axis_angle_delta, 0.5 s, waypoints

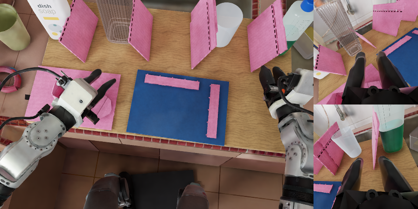R 357 -325 91, 96 0 -28, -11 -93 -36, 25. L 350 44 125, 75 -59 -31, -66 -69 -28, 20. Camera 91 -47 698, 32 -3 -95, -9 -100 0

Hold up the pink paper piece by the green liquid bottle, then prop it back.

right position: 0.3 -1.0 0.0; rotation: -0.56 -0.79 -0.26 1.9; gripper: 2.5
left position: -0.5 0.3 0.4; rotation: 0.43 -0.70 -0.57 4.4; gripper: 2.1
